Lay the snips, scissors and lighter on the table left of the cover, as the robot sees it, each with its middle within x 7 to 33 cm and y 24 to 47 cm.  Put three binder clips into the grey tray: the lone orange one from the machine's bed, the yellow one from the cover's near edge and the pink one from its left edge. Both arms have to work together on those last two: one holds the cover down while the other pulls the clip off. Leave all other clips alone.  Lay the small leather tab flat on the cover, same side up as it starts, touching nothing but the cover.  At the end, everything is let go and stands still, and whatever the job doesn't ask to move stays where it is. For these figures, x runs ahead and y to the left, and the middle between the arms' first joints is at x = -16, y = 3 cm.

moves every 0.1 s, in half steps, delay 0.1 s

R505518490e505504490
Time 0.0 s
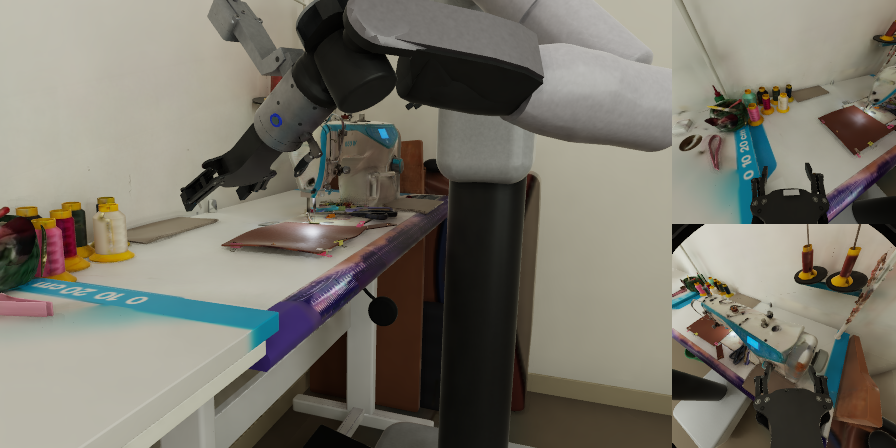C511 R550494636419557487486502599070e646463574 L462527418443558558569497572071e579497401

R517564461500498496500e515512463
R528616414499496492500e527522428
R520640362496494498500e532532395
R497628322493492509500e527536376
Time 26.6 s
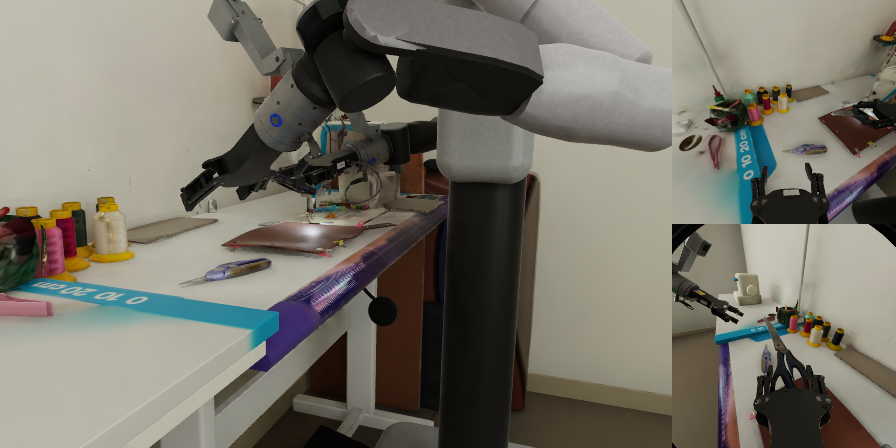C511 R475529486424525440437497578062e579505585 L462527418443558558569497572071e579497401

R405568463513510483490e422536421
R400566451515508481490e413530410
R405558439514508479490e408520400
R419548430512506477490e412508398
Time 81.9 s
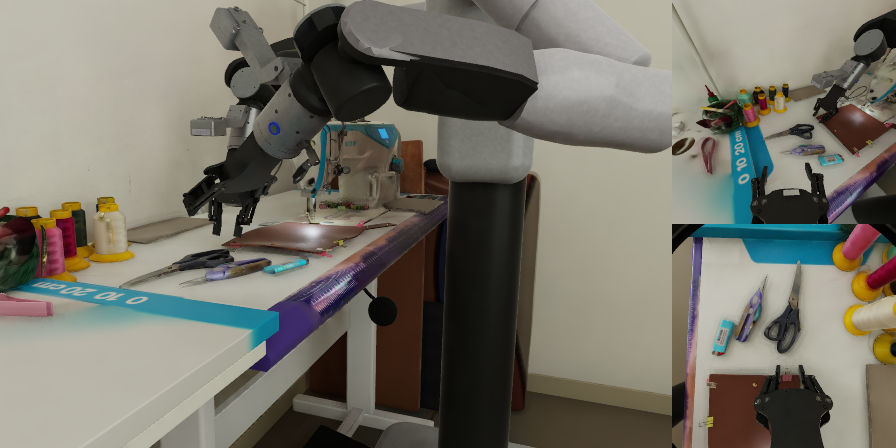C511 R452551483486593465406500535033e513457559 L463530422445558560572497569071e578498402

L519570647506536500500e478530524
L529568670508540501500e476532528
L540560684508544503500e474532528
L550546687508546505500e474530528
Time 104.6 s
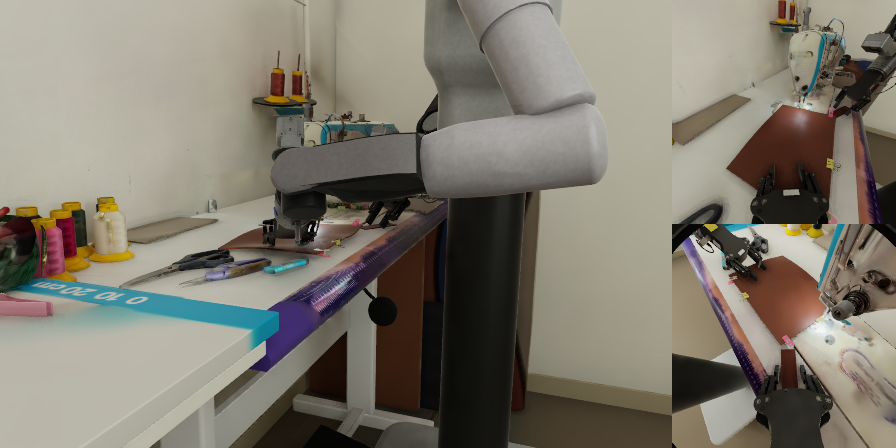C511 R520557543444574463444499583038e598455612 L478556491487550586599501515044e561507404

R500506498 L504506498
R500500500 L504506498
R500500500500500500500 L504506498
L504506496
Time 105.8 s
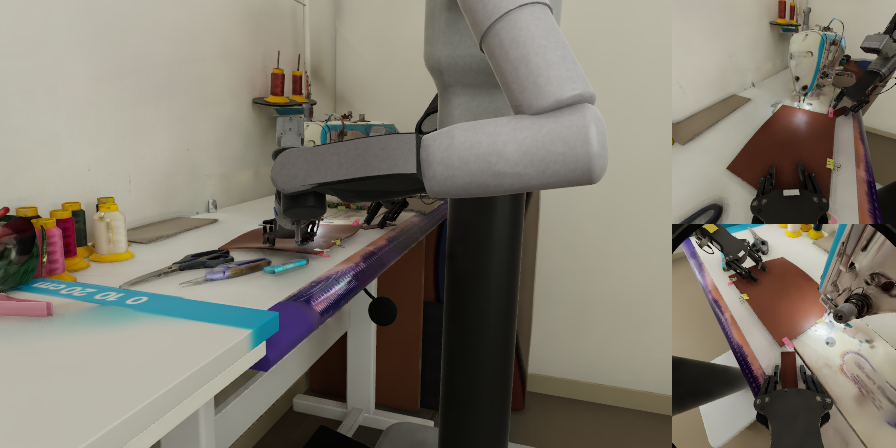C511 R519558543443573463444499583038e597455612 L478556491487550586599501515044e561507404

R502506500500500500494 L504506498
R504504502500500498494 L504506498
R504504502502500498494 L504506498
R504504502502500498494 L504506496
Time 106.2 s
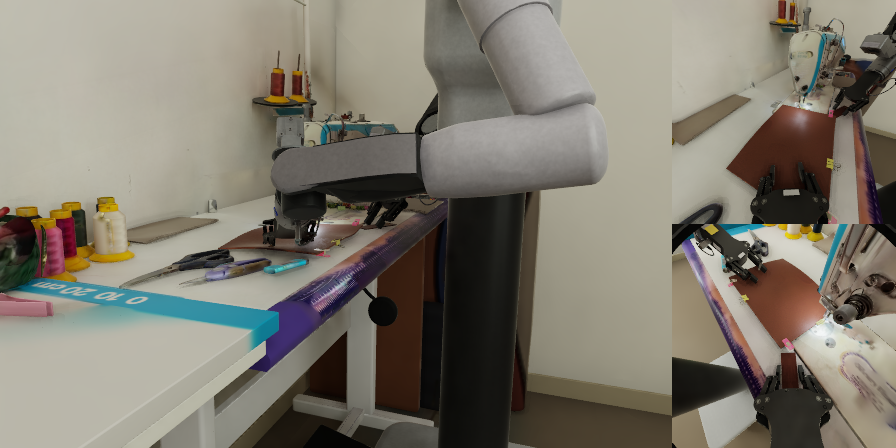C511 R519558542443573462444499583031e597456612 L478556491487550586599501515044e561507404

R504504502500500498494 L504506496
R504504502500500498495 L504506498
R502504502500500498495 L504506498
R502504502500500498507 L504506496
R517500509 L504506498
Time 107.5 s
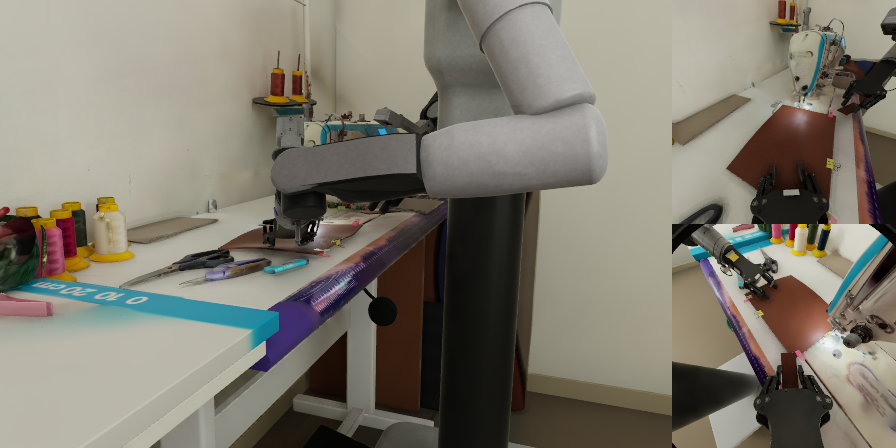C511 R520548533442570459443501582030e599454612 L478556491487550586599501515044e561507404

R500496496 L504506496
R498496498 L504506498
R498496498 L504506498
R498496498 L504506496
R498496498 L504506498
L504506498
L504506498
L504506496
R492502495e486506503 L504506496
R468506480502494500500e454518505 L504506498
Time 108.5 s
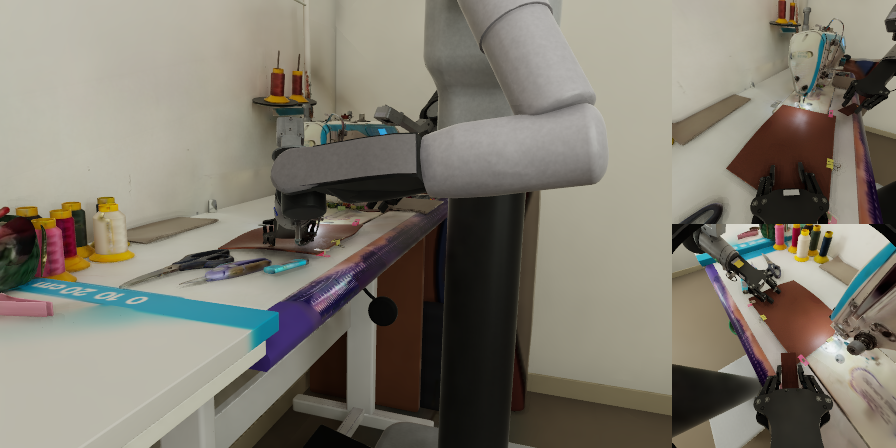C511 R519547532441569458443501582030e596456612 L478556491487550586599501515044e561507404

R443508460502486500500e416534506 L504506498
R423502437500484502500e392542500 L504506498
R420494424498484504500e385544490 L504506498
R430486421498484506500e401538485 L504506496
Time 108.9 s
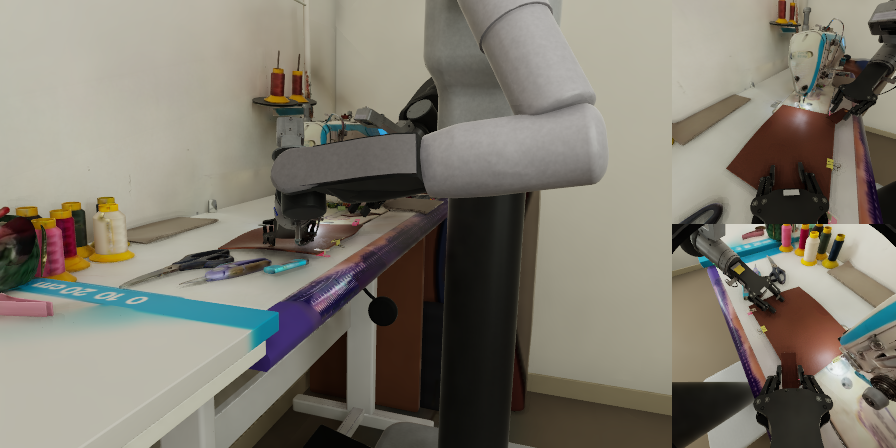C511 R508548523445569454437501578030e582461613 L478556491487550586599501515044e561507404

R454490443498490504500e433526485 L504506496
R480496471e469512492 L504506498
R498504494 L504506498
L504506496
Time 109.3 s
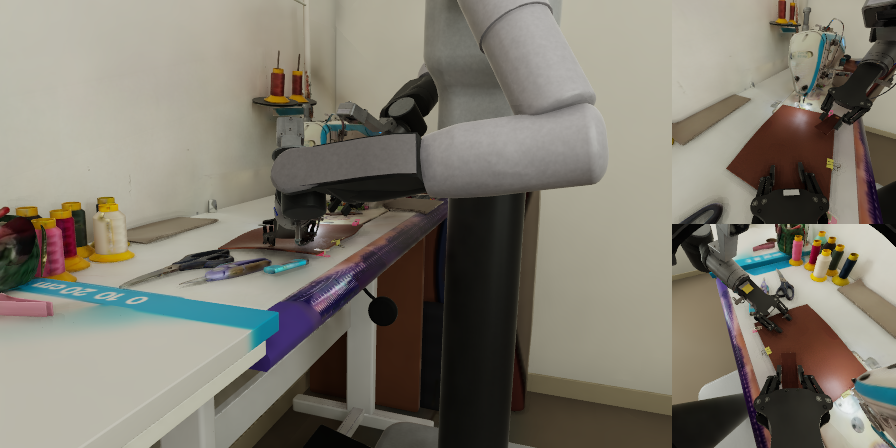C511 R500546514446567450433501574030e570466611 L478556491487550586599501515044e561507404

L504506498
L504506498
L504506496
L504506496
L504506498
L504506498
L504506498
R488508497504502498500e482506495 L504506498
R459522491509508491500e447522482 L504506496
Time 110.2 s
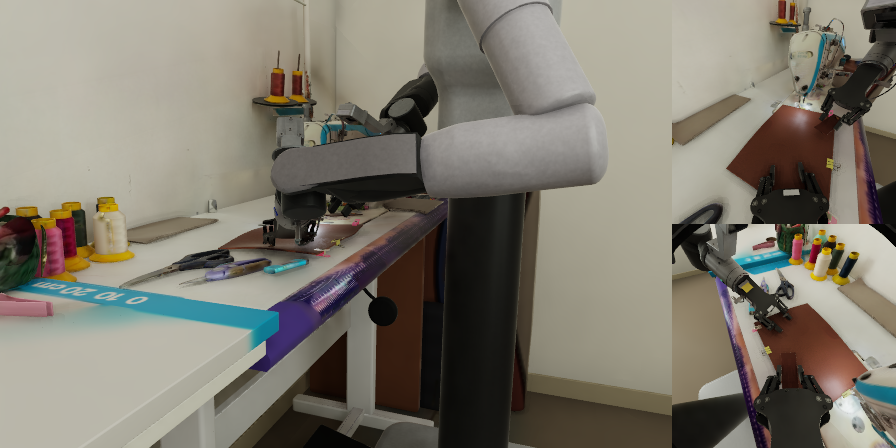C511 R500547514446568451433500574030e569466610 L478556491487550586599501515044e561507404

R440526476511510489500e423534468 L504506496
R448516470508506493500e434530469 L504506498
R476504480e469514484 L504506498
R494500494 L504506498
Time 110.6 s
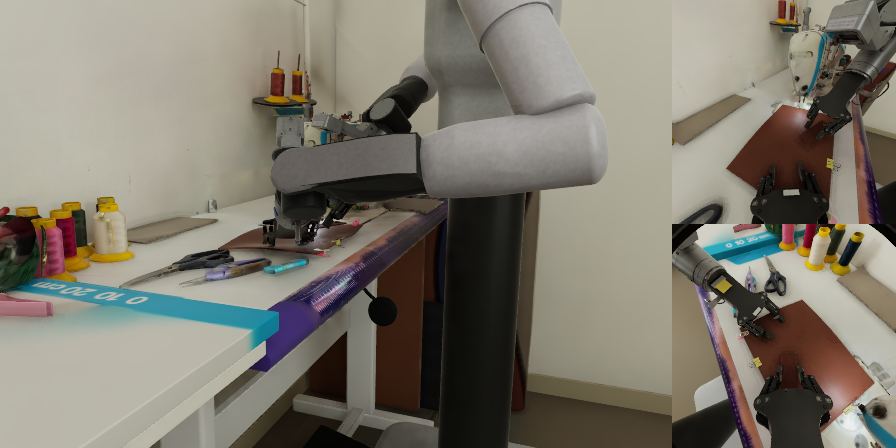C511 R491552510448575458437500578030e558471606 L478556491487550586599501515044e561507404

L504506498
L504506496
L504506496
L504506498
L504506498
L504506498
L504506498
R500504500 L504506496
R500508500 L504506496
R500510498 L504506498
R502512498 L504506498
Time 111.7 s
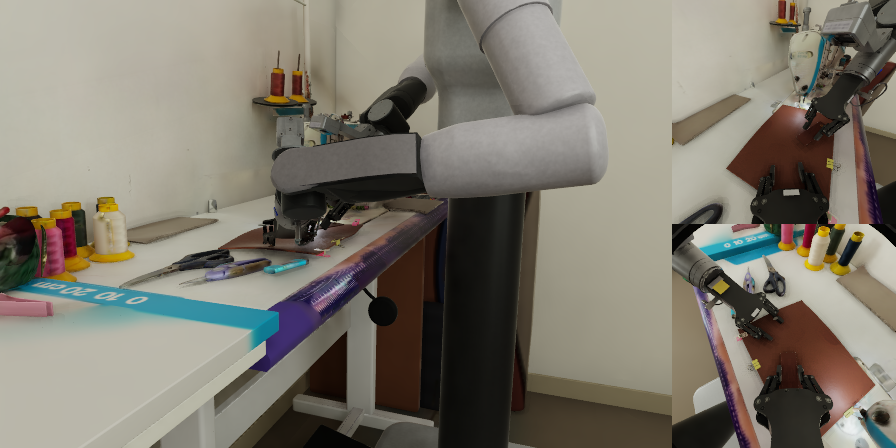C511 R490552511448574459438499578030e557472605 L478556491487550586599501515044e561507404

R504512498 L504506498
R504512498 L504506496
R504512498 L504506496
R504512500 L504506498
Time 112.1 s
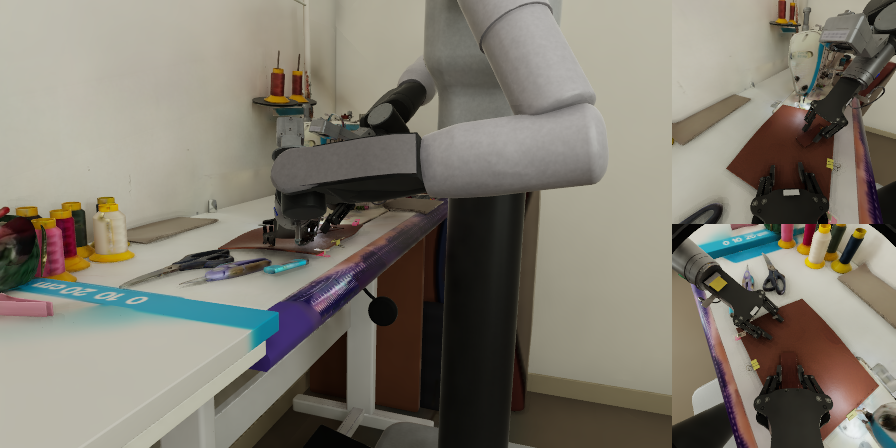C511 R490554510448574459438499578030e557473605 L478556491487550586599501515044e561507404

R504512500 L504506498
R502512498 L504506498
R504512498 L504506496
R504508498 L504506496
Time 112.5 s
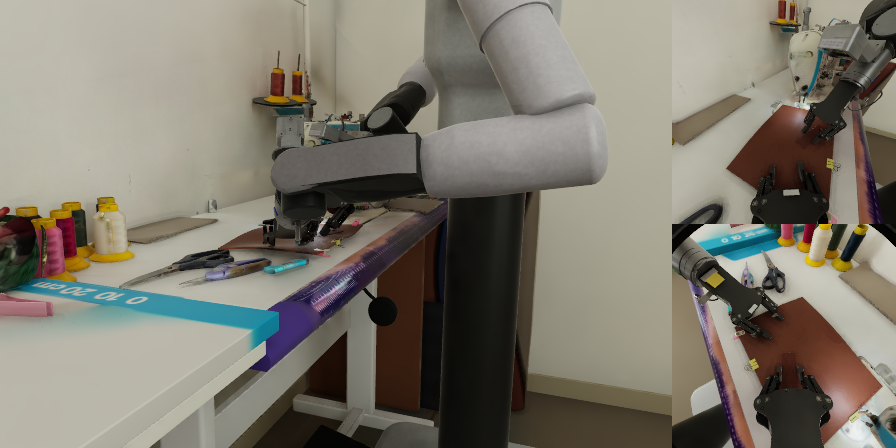C511 R490556510447574458438499578030e557473604 L478556491487550586599501515044e561507404

R500500500 L504506498
L504506498
L504506498
L504506498
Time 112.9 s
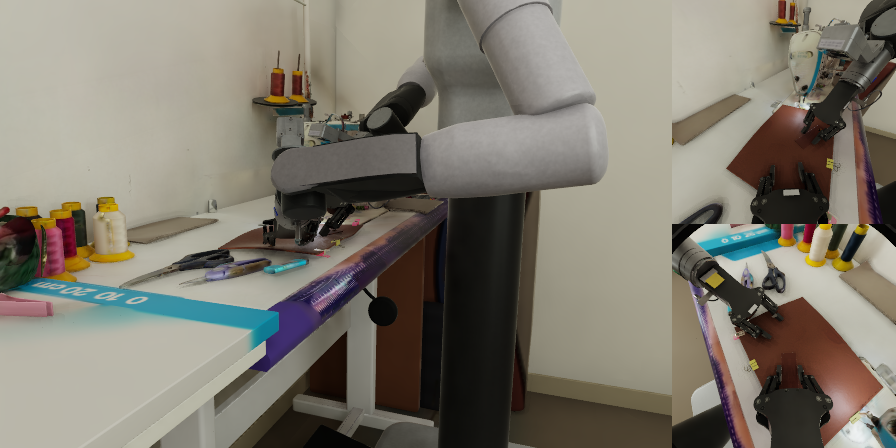C511 R490556510448574458438500578030e557473604 L478556491487550586599501515044e561507404

L504506496
R500500500500500502514 L504506498
R500496500500500502513 L504506498
R502482500500500500509 L504506496
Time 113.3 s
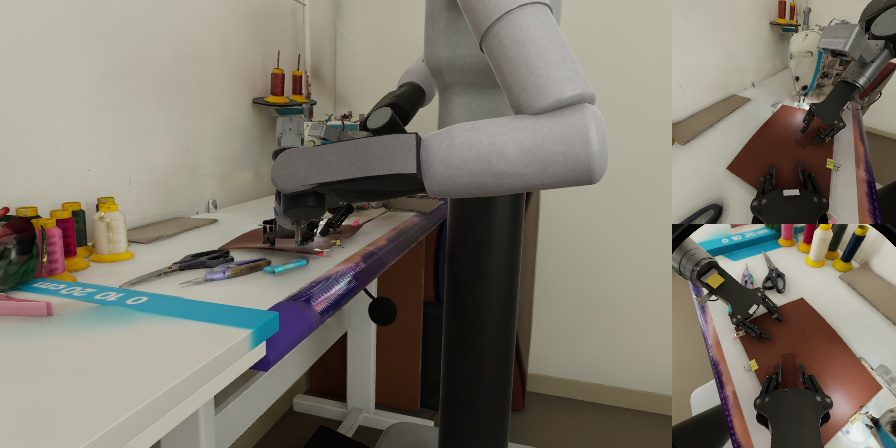C511 R489556510447574458437499578037e557473604 L478556491487550586599501515044e561507404

R504468500 L504506498
R498440498 L504506498
R500426498 L504506496
R498448498 L504506498
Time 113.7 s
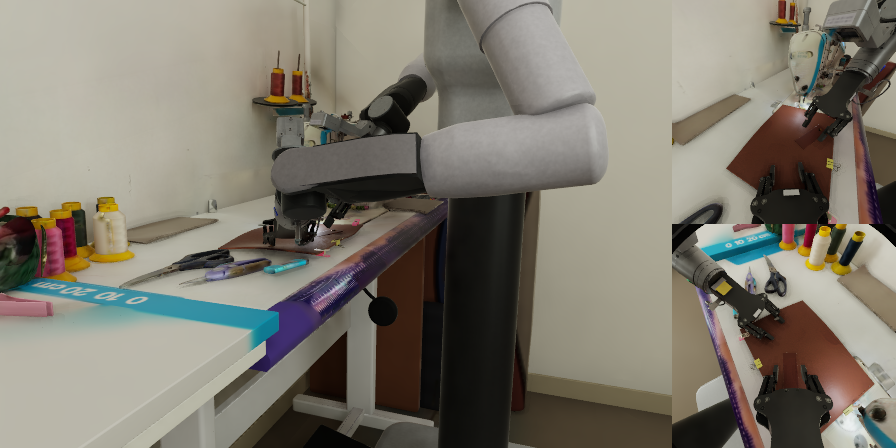C511 R491549510449575459437500578042e557471606 L478556491487550586599501515044e561507404

R494478500 L504506498
R496496502 L504506498
R498496500 L504506498
R498496500 L504506498
R498496500 L504506496
R498496500 L504506496
R498496500 L504506498
L504506498
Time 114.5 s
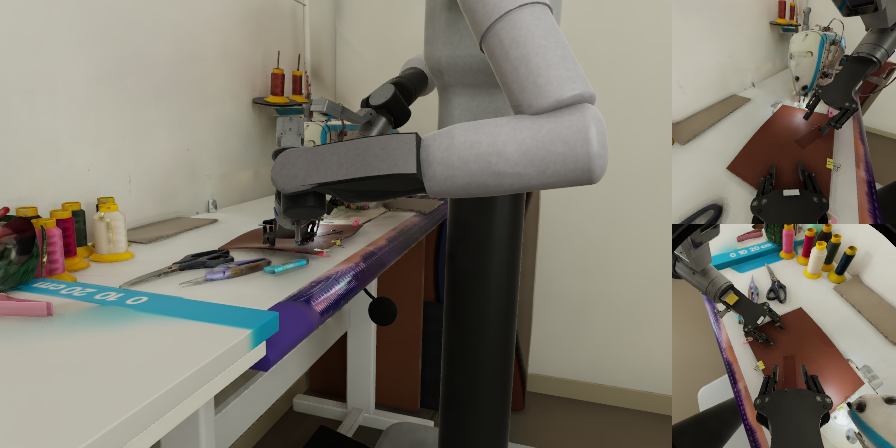C511 R491544510448574458437500578042e558468607 L478556491487550586599501515044e561507404

L504506498
L504506496
L504506496
R499496492498496500500e494498498 L504506498
R500488470498484502500e478488496 L504506498
R502480444498468504500e455476487 L504506498
R511474427500454506500e438460480 L504506498
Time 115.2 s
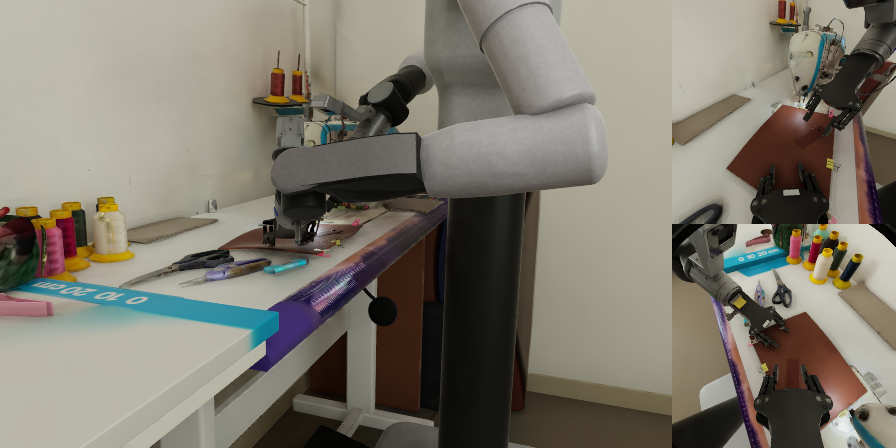C511 R491542506451573453431500573042e555466606 L478556491487550586599501515044e561507404

R519472426504446506500e428442475 L504506496
R532478438510440505500e423426468 L504506496
R537488459518436505500e427414461 L504506498
R541500487524440500500e437410457 L504506498
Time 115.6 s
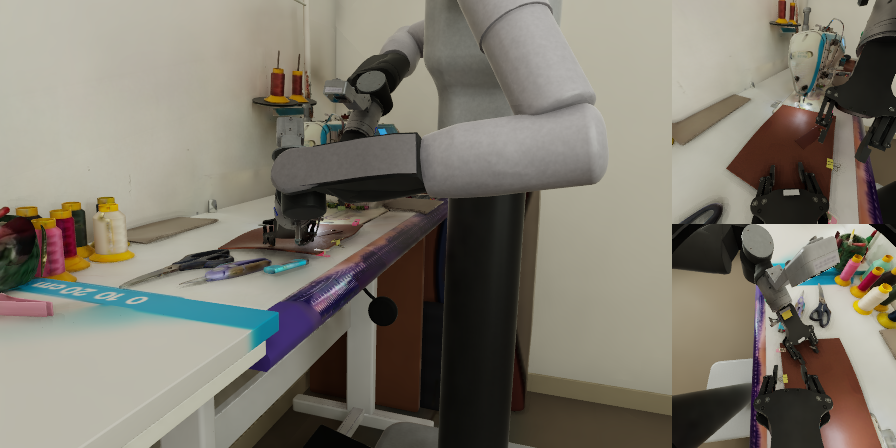C511 R497537491471574439408496540042e542455601 L478556491487550586599501515044e561507404

R535506511528448498500e449410456 L504506496
R528508528528456498500e461418459 L504506496
R519508535524468500500e475434466 L504506498
R508506527518482501500e486458477 L504506498
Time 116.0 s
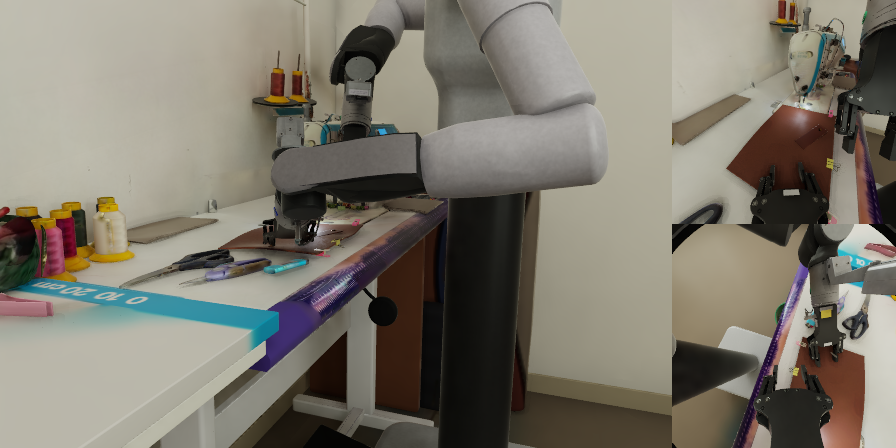C511 R505538493493584446400494504042e533439593 L478556491487550586599501515044e561507404

R501504514508492499500e493482488 L504506498
R498504506 L504506498
R500504504 L504506496
R500504502 L504506496
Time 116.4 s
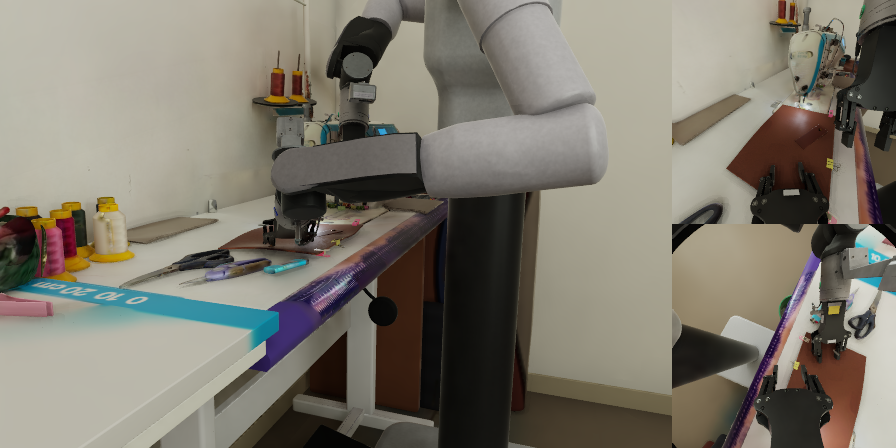C511 R506538495496587450400494498042e531435590 L478556491487550586599501515044e561507404

L504506498
R500502502 L504506498
L504506498
L504506498
L504506496
R500502494500494500500e493500492 L504506496
R496504474498476504500e478502476 L504506498
R495510454495452508500e458504453 L504506498
R500518446497430510500e447508430 L504506498
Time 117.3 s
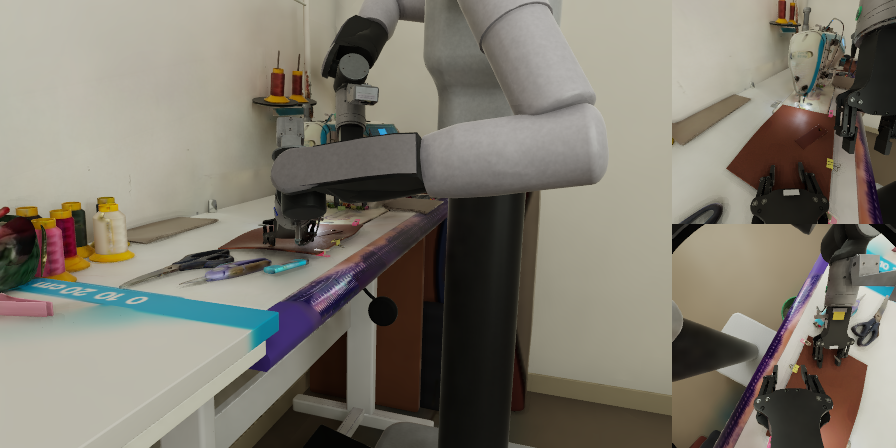C511 R506539492501586449401492485042e528435587 L478556491487550586599501515044e561507404

R509532461505414510500e442512414 L504506498
R513542483515404509500e443514402 L504506496
R505546510523404510500e451516399 L504506496
R492542527527414512500e463516408 L504506498
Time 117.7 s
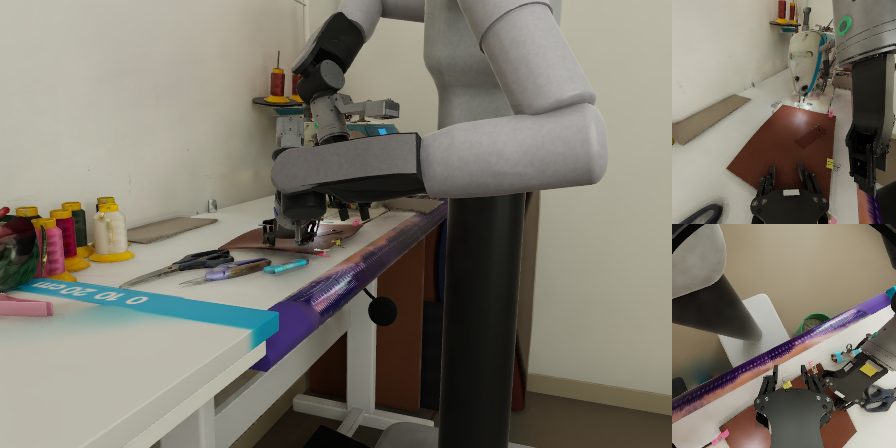C511 R508546488525590464431490428042e518437571 L478556491487550586599501515044e561507404

R482532531527432510500e475514426 L504506498
R483518519517458507500e487510453 L504506498
R492508503506484504500e495506480 L504506496
L504506496
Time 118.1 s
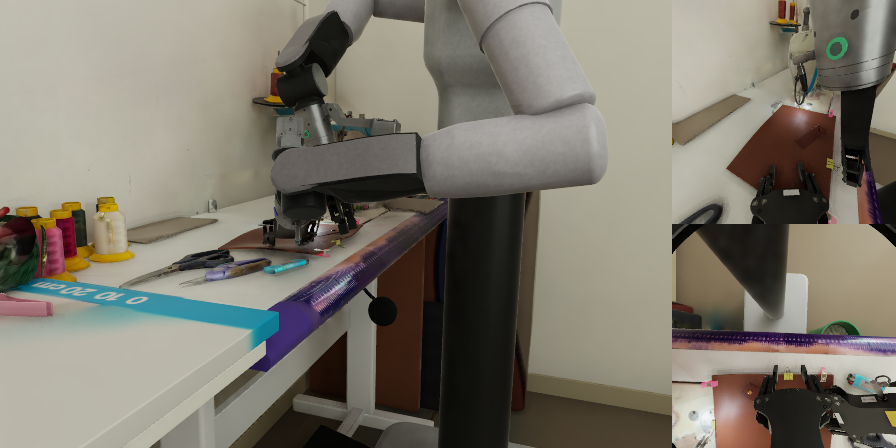C511 R505551494529595490467500406042e513439558 L478556491487550586599501515044e561507404

L504506498
L504506498
L504506498
L504506498
L504506496
L504506496
L504506498
R498504502500500500488 L504506498
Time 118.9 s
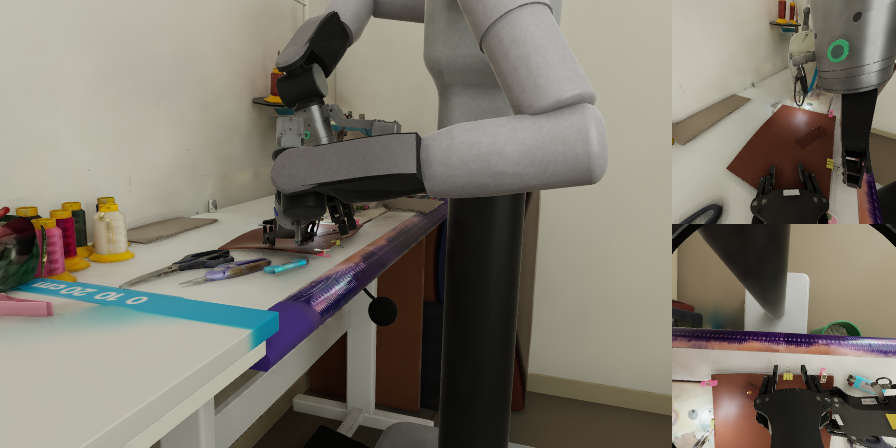C511 R505551493529595490467500405042e513439557 L478556491487550586599501515044e561507404

R498508502500500500488 L504506496
R498510502500500498492e502536522 L504506498
R498512502e502546526 L504506498
R500510496 L504506496
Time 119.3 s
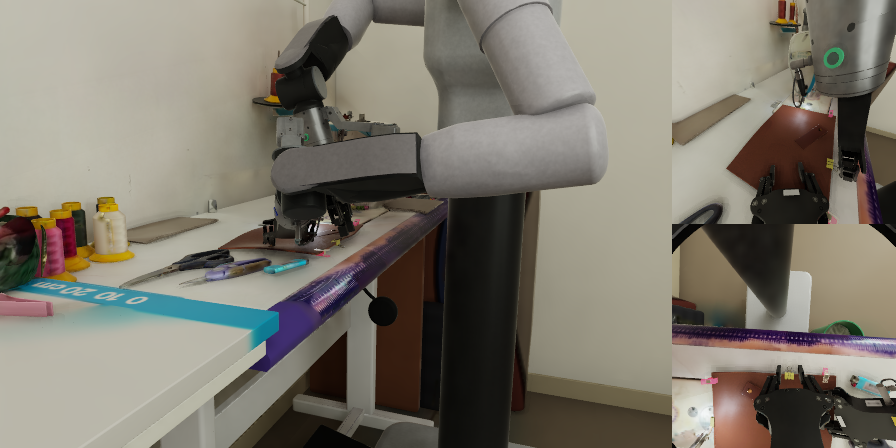C511 R504553494529595491468501405031e513442558 L478556491487550586599501515044e561507404

R500510498 L504506498
R498510500 L504506498
R498510502e503530516 L504506496
R500512502e505534518 L504506496
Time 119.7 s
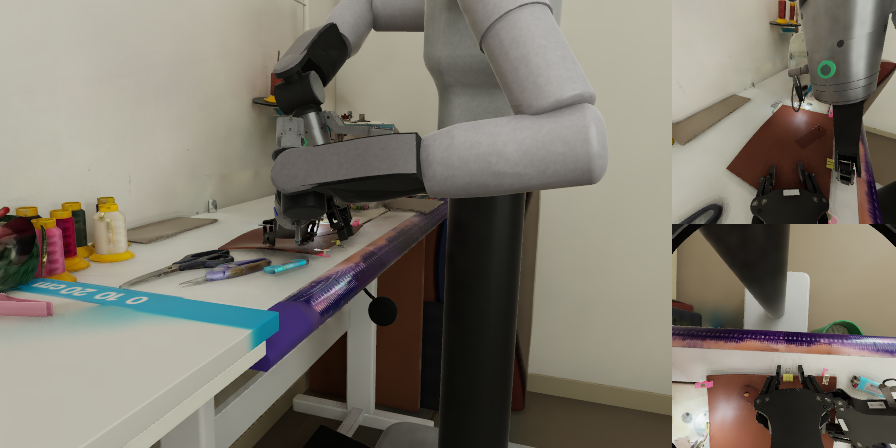C511 R504554494529595491468500405031e513447560 L478556491487550586599501515044e561507404

R502510498 L504506498
R498510500 L504506498
R496510502 L504506496
R498508502 L504506496
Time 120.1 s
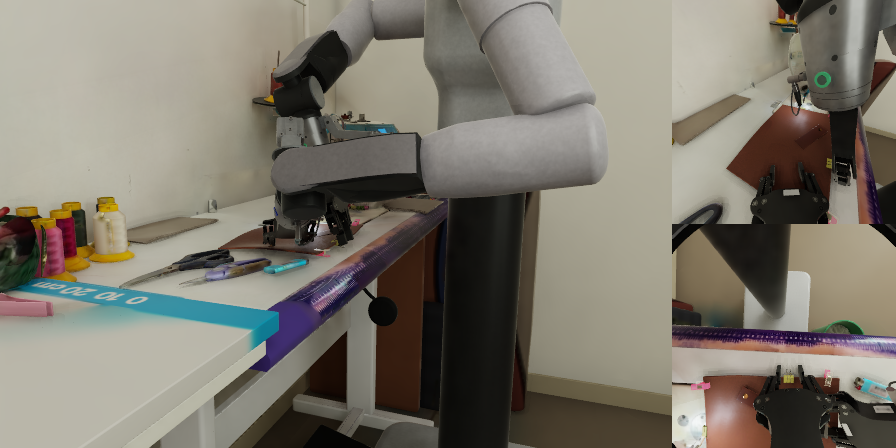C511 R504556494529595490468500405031e514451562 L478556491487550586599501515044e561507404

R500506502e503514508 L504506498
Re503512508 L504506498
L504506498
L504506496
